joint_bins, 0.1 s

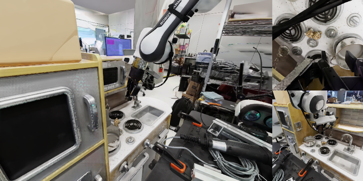R joints -34 32 31 -123 -13 162 -56, 615 12 293, 20 17 -97, -85 51 -8, 41. Camera 232 406 544, 60 -71 -36, -75 -66 5

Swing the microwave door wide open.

127 122 128 127 134 126 137 134
